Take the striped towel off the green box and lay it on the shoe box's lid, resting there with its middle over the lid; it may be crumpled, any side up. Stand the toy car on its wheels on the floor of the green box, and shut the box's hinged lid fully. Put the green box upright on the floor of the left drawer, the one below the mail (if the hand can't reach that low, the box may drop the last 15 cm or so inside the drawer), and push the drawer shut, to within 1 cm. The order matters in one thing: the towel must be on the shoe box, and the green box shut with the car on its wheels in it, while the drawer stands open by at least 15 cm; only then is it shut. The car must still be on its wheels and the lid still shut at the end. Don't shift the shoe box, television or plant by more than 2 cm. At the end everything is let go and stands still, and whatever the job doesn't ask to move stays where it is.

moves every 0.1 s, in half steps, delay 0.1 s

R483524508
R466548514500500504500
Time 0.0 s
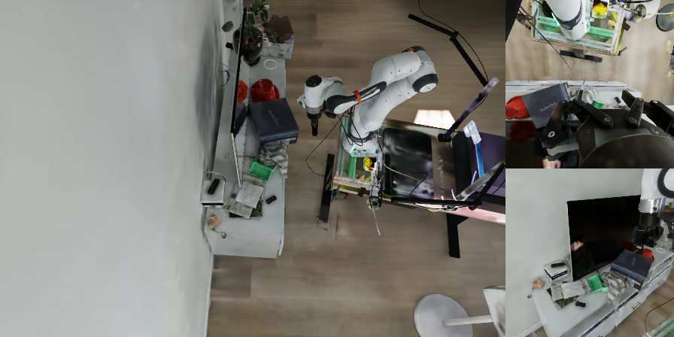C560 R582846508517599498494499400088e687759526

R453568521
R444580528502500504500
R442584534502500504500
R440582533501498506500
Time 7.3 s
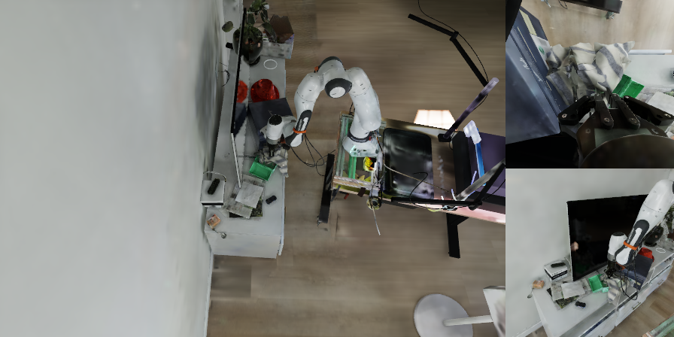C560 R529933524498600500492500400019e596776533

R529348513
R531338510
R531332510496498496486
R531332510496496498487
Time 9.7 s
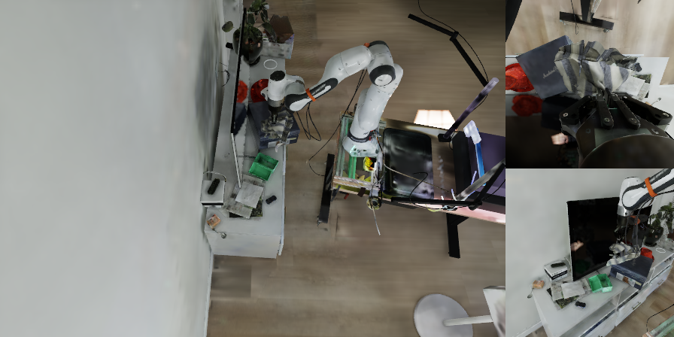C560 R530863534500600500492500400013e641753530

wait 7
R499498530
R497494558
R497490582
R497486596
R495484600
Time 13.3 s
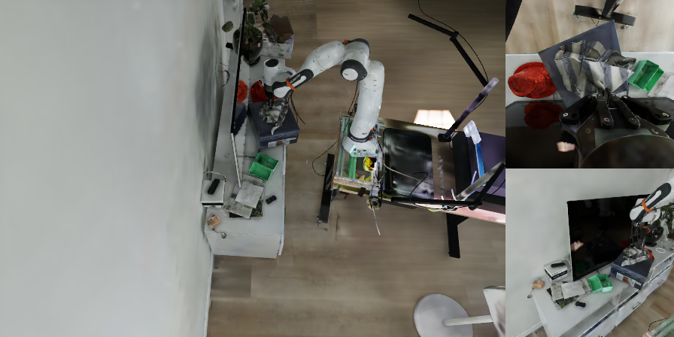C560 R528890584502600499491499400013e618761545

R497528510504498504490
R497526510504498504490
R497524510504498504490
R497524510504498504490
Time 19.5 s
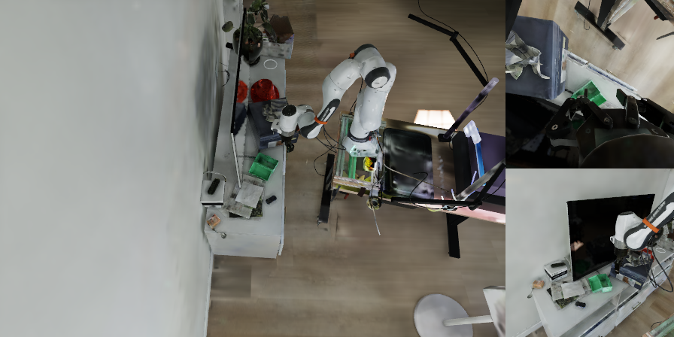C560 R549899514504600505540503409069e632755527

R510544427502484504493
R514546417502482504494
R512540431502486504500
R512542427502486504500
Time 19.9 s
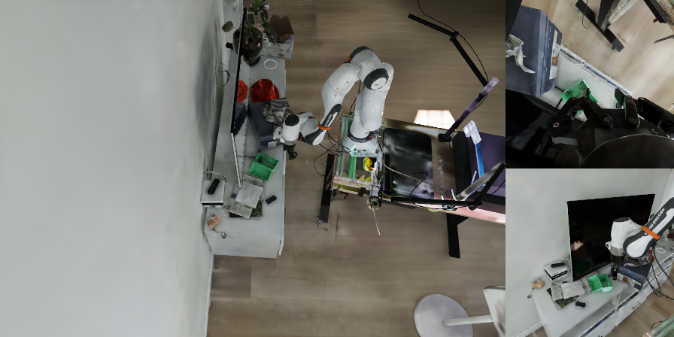C560 R552904504504600506548504412062e628756526

R511544425500484504500
R512550415500482504500
R506542428500486504500
R505548424500484504494
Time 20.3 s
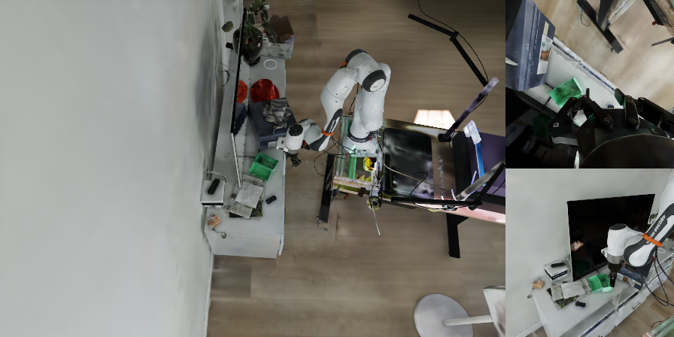C560 R556908494503600508555505416062e625758523

R503552420499482506494
R506560412499480506495
R505552424500484504500
R505560424500482504500
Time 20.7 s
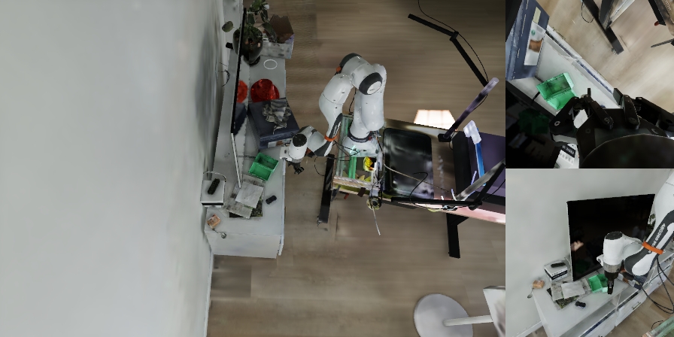C560 R558913486501599510561507421056e620760521

R502564426499480506500
R505574420501478506500
R504564434500482504500
R504572434499482506500
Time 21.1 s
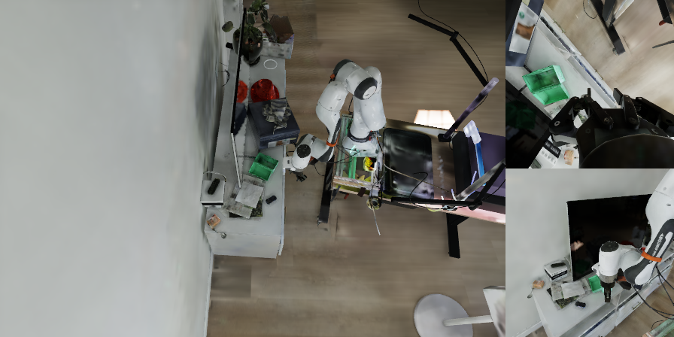C560 R561921476499599513570510429056e613765516

R502578434501480506500
R506588432501476508500
R505576440499480506500
R507584442501480506495
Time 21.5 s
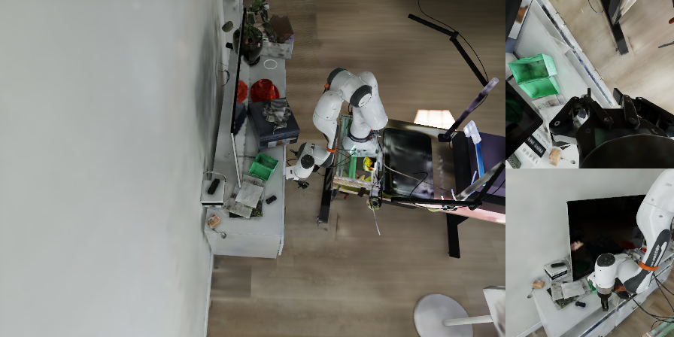C560 R563929469495599516576514437056e608770509

R504590444501478508495
R505600442503474510500
R508586451501478508500
R509594455501478506500
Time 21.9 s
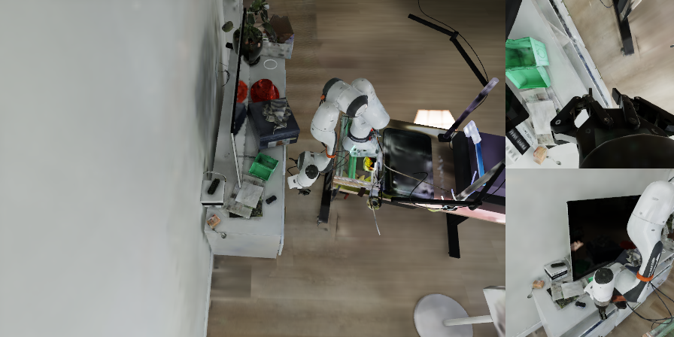C560 R564939463489598518582519447050e604778500

R507598457503476508500
R507608459503472510500
R506592462501478508500
R510598463501478508500
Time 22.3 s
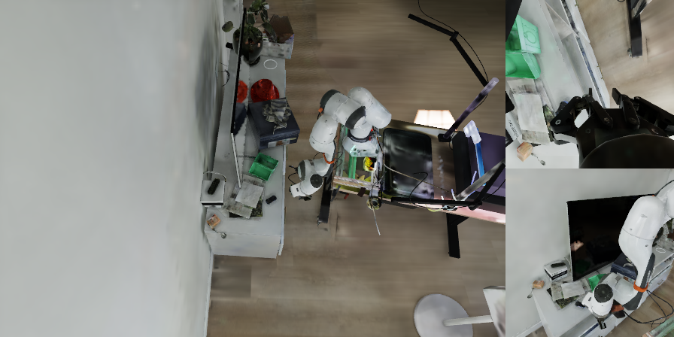C560 R565948460483596521586525456050e602785492

R510602463503476508500
R510610463503472508500
R514596467501478506500
R514602469501478506500
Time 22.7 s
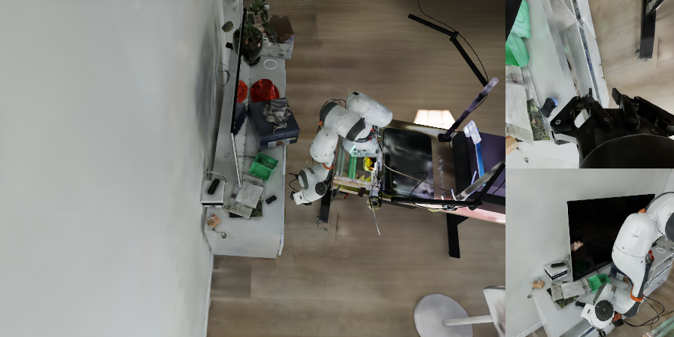C560 R565959456475594522589531468050e603795482

R511606471503476506500
R511616471505474509500
R511596475503480506500
R506602481503482506500
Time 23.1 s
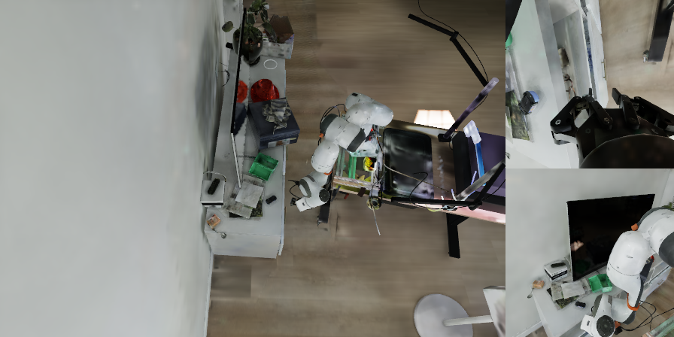C560 R566970453469592523591536479050e604806474

R498604486503482508500
R493604489503482508500
R487614492503486510500
R482618496503488510500
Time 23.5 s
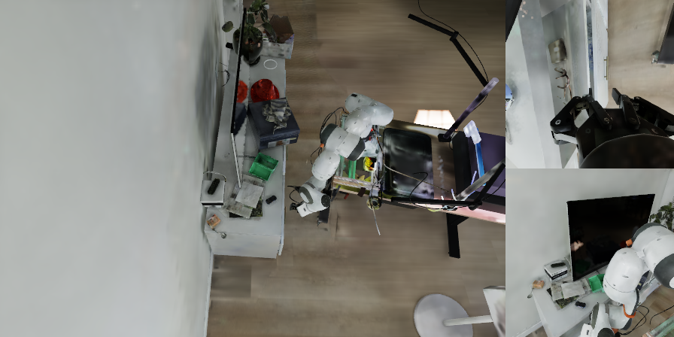C560 R565983451462590523590541488050e606819468

R484606496501490508500
R482606500499492508500
R480600502497494508500
R481594504497496508500
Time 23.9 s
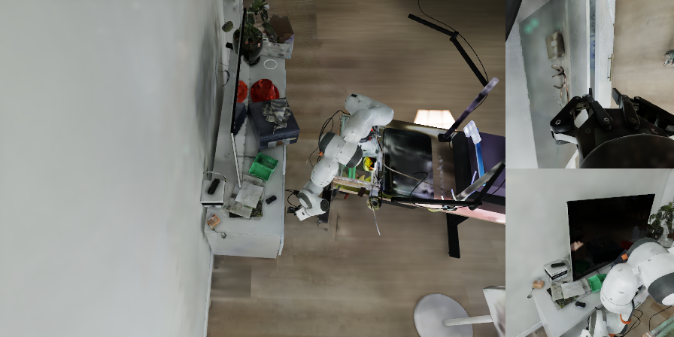C560 R561995451457587523588546492050e606831466

R492574503497498506500
R496568504
R498560502498498502500
R498556504498498502500
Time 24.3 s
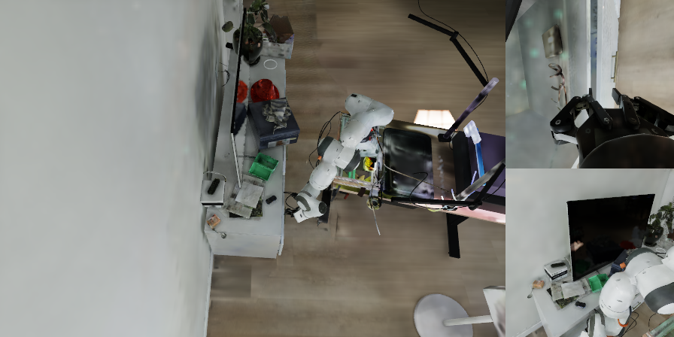C560 R557999451453585523587549493050e607840466

R501554506
R505552509498498500500
R507550511
R507548511
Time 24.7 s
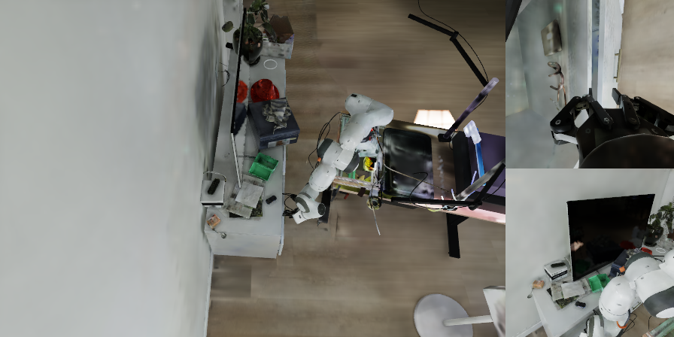C560 R555999450451584522586551494050e607845467

R507548511498500500500
R507544511
R511540511
R515536512
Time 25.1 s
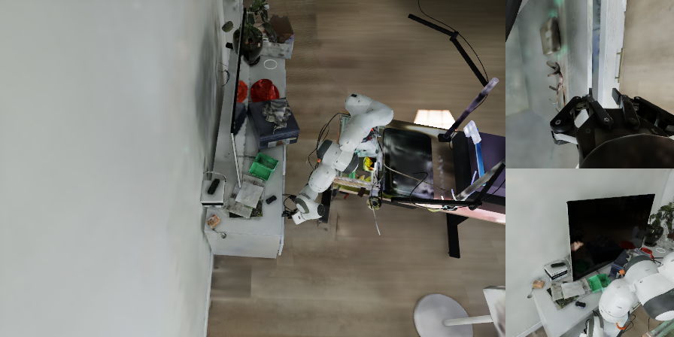C560 R553999451450583522585553494050e607848467

R517532512
R517528512e488518513
R517526512e488518513
R519526512
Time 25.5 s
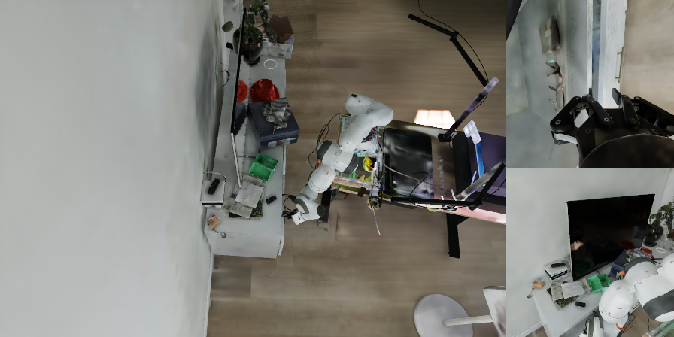C560 R553999451449583522584553494050e607849467

R519524510
R513518506
R508510499
R503502494
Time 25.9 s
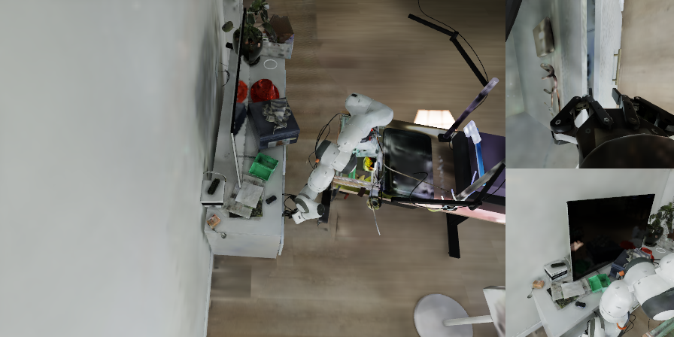C560 R555999453451584522585552493050e606851469

R501498494
R500496498
hold
hold
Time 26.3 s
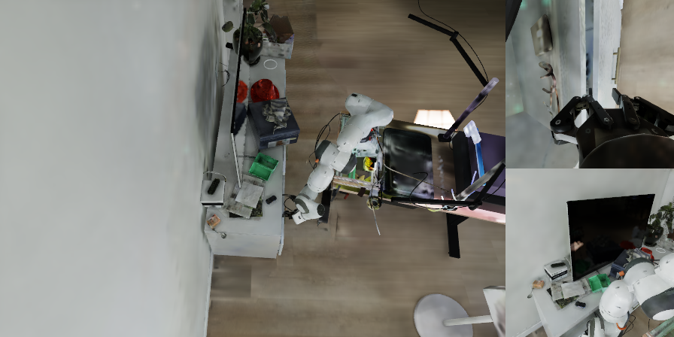C560 R555999452451584522585551493050e606852469

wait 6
R493514507
R485530510
R481538512
R477544509
R475544505
R476544499
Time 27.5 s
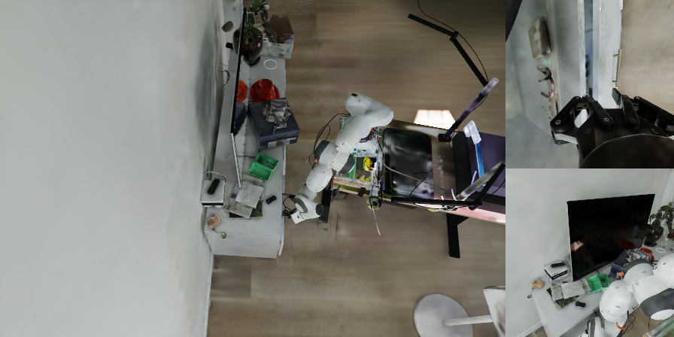C560 R554999454451584522585552492050e605855471

R476542497
R478540496
R497536494500496496500
R513530491501496494500e492528519
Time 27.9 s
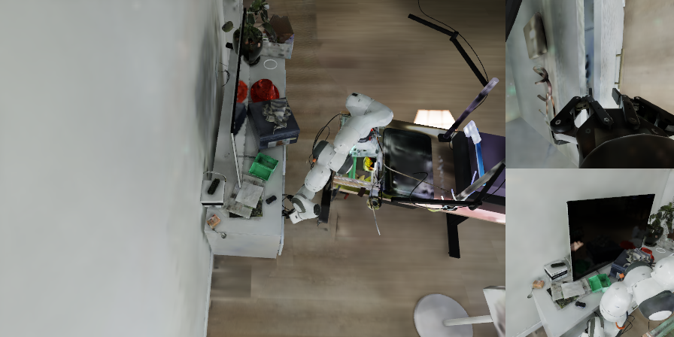C560 R551999455451584522585552492050e604859473

R530522487501498488500e488514517
R538516486500498484500
R554512486501498474500
R572512484500498468500
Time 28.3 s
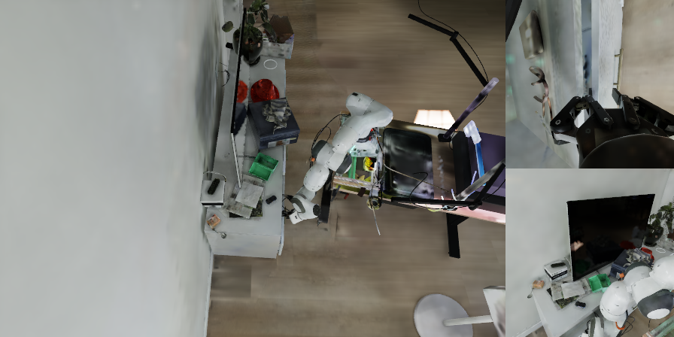C560 R552999456452585523586550492051e602860475

R588510484500498462500
R599508483501500458500
R605508484499500454500
R607506484499500454500
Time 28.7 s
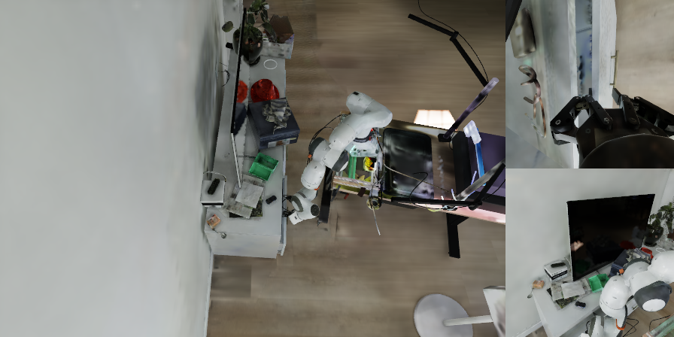C560 R557999455463590524591540492051e598858478

R605506484499500454500
R602502488499500456500
R598500489499500456500
R593498493501500456500
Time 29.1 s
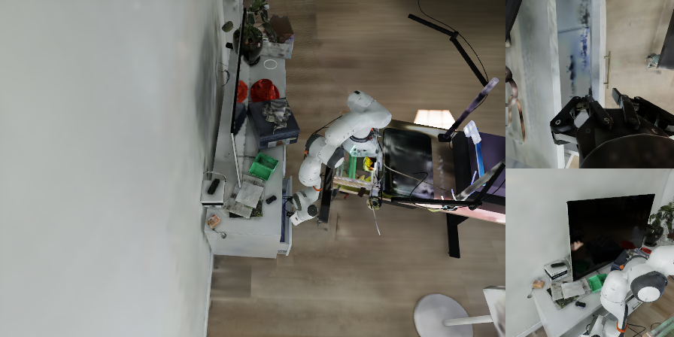C560 R568999453480595524597523492051e594856482

R591496494501498458500
R587494496503498458500
R587494496503498458500
R589494496503500458500
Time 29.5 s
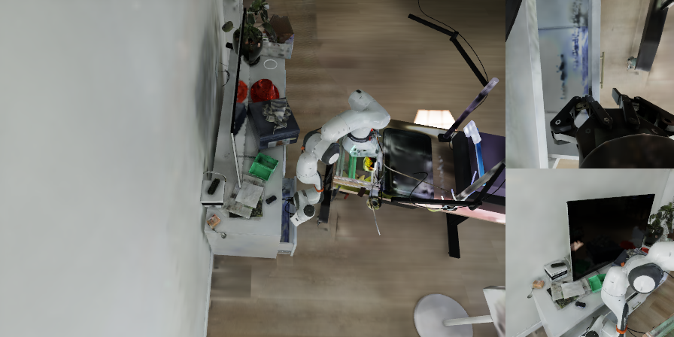C560 R577999452496597525599506492051e590856487

R589494496503500458500e488506521
R589494496501500458500e492508519
R587494496501498458500
R589494496501498458500
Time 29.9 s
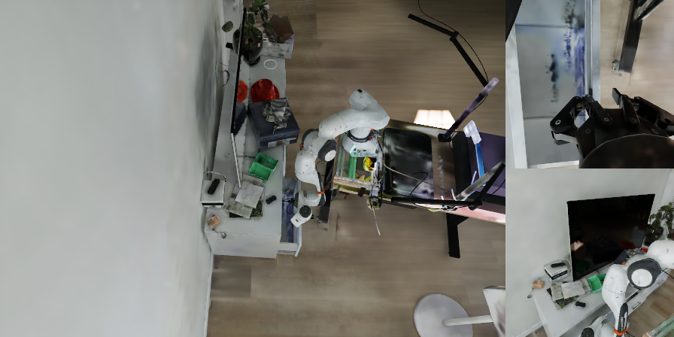C560 R585999452512596526599490492051e587856491

R589494496501498458500
R585496496501500460500
R569498496500500468500e504516504
R563500497499500470500e506516497
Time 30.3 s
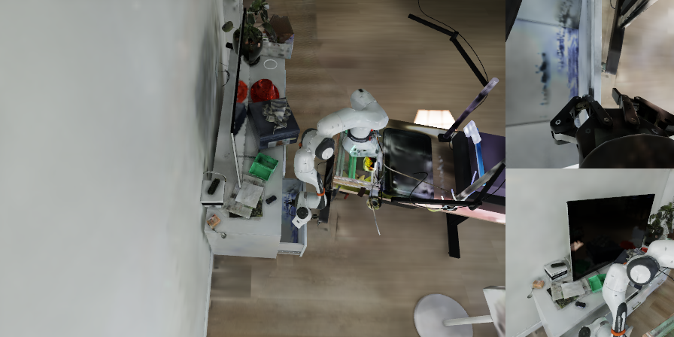C560 R593999451526593527596475492051e586857494

R555502496501498472500
R551502498501498476500
R549502498503498476500
R543504497502500482500
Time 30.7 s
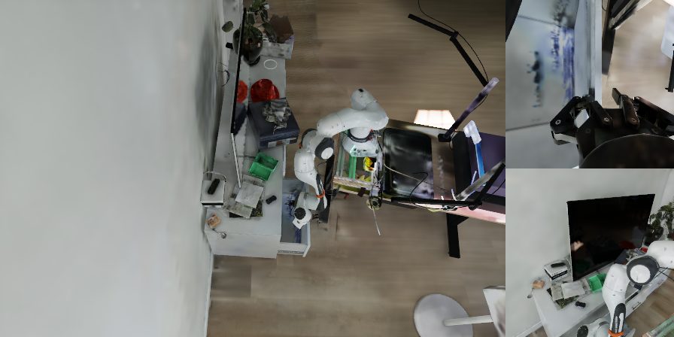C560 R598999451535590527594466493051e586858494

R543504497500500484500e514510483
R543506497500500486500e514506481
R543506497500500486500
R538506498501498490500
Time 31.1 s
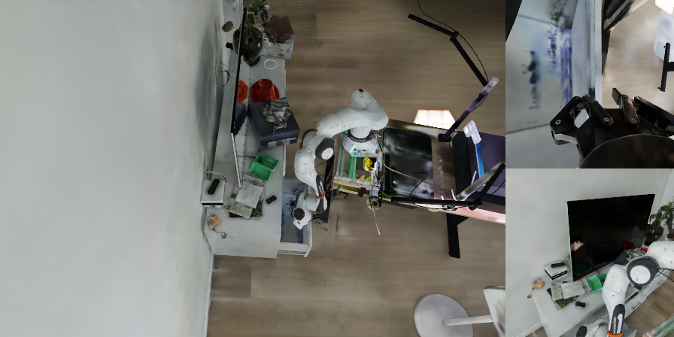C560 R601999451539588527592461492051e587859494

R532506498501498492500
R528506499499498492500
R524508499499498494500
R522508499499498494500e512502481
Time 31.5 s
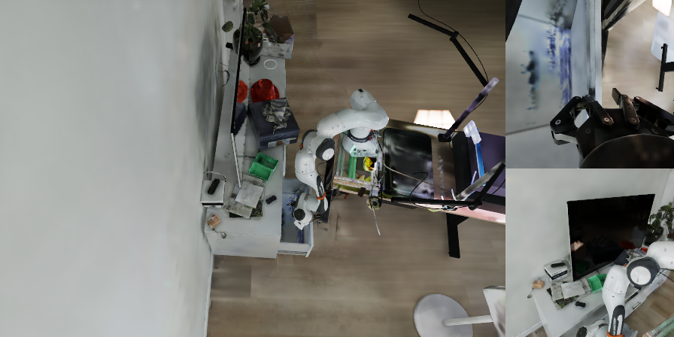C560 R602999451540587528591460492051e587859493

R522508499499498494500
R522508499499498494500
R518508500
R510508499
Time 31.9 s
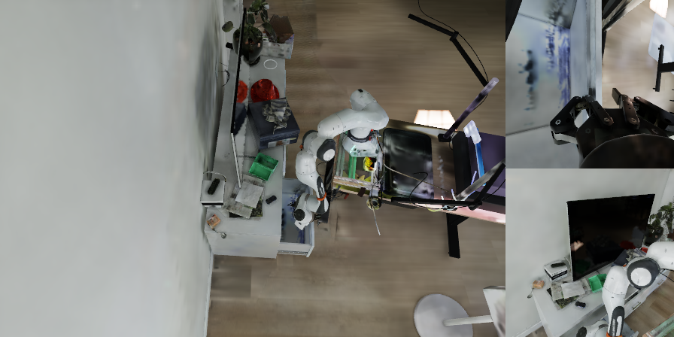C560 R605999451542586528590458492051e588859492

R502506500
R498506500
R496506502
R496506502
